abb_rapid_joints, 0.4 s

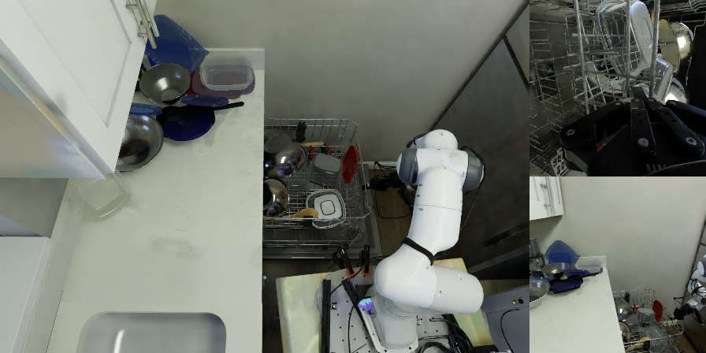R joints -17 68 -15 -91 68 102 -72, 502 -93 -256, 6 84 -54, 7 53 84, 0. Camera -108 419 1123, 46 -4 -89, -9 -100 0
MoveAbsJ [-16.9,68.4,-15.1,-91.1,68.4,101.7,-71.9], vmax, fine, tool0;
g_MoveTo 0.2;

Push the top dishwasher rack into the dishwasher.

MoveAbsJ [-11.4,63.8,-10.3,-100.5,74.7,109.8,-74.3], vmax, fine, tool0;
g_MoveTo 0.0;
